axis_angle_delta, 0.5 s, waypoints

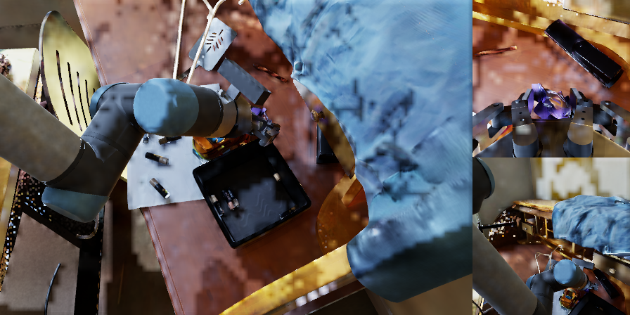R 661 -12 80, 56 36 -74, 59 -81 6, 46. Camera 574 -409 704, 4 46 -89, 100 -8 0

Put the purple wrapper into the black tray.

position: -1.5 -10.3 -2.9; rotation: -0.39 0.52 0.76 5.1; gripper: 0.6
